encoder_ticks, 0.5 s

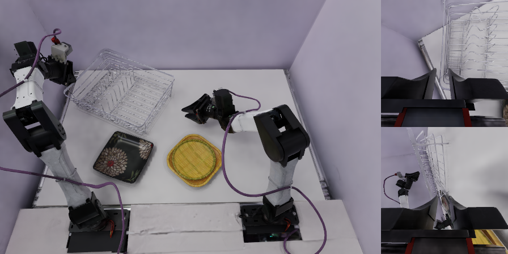R joints 23 113 58 28 -26 74, 416 -15 92, 56 71 -42, -22 -37 -90, 32. L joints 24 133 126 -41 30 39, 560 486 160, 73 -22 -65, -39 -91 -13, 34. Camera -123 2 852, 52 -3 -85, -3 -100 2
2313,3339,2704,2364,1755,2889,32,2322,3558,3477,1579,2385,2492,34

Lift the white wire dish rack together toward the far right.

2357,3452,2768,2610,1892,3010,33,2334,3593,3516,1563,2411,2547,34
